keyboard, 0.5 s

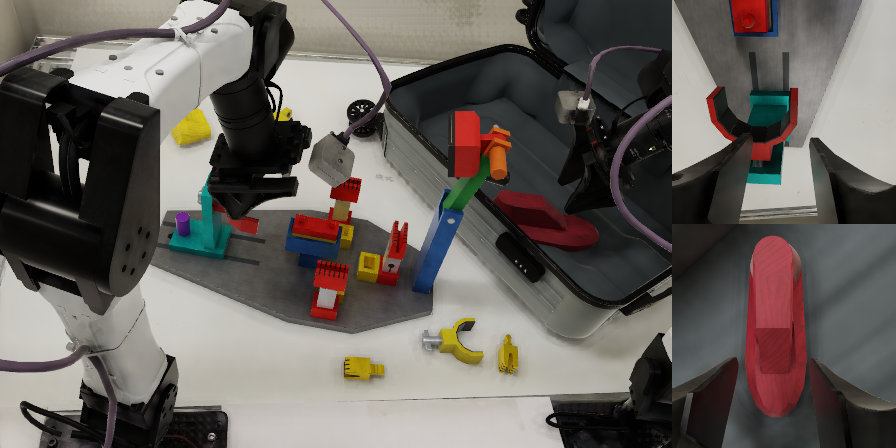R 422 598 607, -64 77 4, 6 0 100, 54. L -41 558 503, 27 96 1, -12 4 -99, 42. Camera 710, 10 76 64, 99 -13 0

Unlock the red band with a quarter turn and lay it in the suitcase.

L> w2 i1
